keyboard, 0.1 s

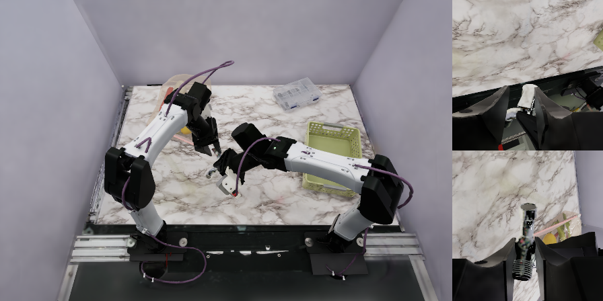R -27 737 378, -76 65 -10, -63 -68 37, 23. L -47 735 449, 36 93 10, 92 -37 12, 34. Camera 918, 0 86 52, 100 1 0

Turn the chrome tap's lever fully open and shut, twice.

R> x23 L> x1
